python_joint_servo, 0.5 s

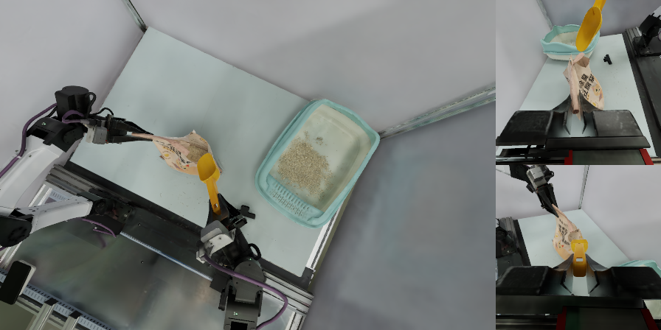R joints 18 52 59 -16 -39 -17, 252 -119 362, 53 84 -12, 84 -51 19, 21. L joints 4 81 63 -31 77 62, 323 175 261, 22 -96 -16, -95 -18 -24, 12. Camera 313 -176 907, 11 4 -99, 44 -90 1
right.servo_j([0.311, 0.912, 1.025, -0.273, -0.681, -0.292])
right.gripper.move(0.021)
left.servo_j([0.074, 1.419, 1.108, -0.538, 1.351, 1.080])
left.gripper.move(0.012)

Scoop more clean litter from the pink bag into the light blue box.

right.servo_j([0.163, 0.978, 1.050, -0.255, -0.945, -0.341])
right.gripper.move(0.000)
left.servo_j([0.059, 1.274, 0.961, -0.434, 1.332, 1.088])
left.gripper.move(0.000)
